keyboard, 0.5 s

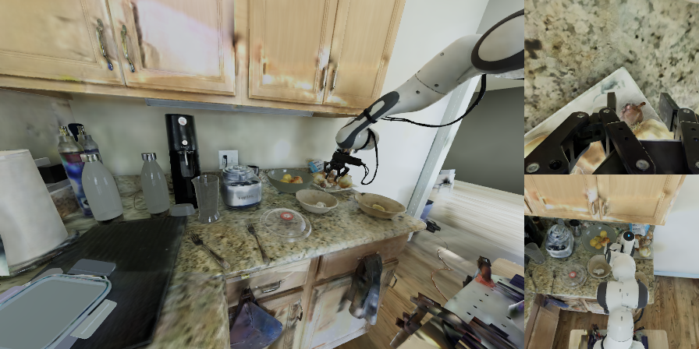R 424 280 831, -12 97 20, -95 -17 25, 47. Camera 392, 1 31 95, 100 -4 0

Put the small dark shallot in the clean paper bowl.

> d19 f2 w26 i2 q6
